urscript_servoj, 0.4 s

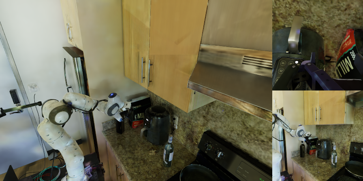R joints 13 -19 6 -143 -2 153 7, 516 181 267, 45 11 -89, -22 98 1, 70. Camera 78 -812 1056, 41 81 -42, 89 -46 0
servoj([0.2341, -0.3231, 0.1088, -2.4966, -0.0309, 2.6743, 0.1283])
rq_move(51)

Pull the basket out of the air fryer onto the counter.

servoj([0.1880, -0.1786, 0.0601, -2.4302, -0.0341, 2.7141, 0.0854])
rq_move(52)
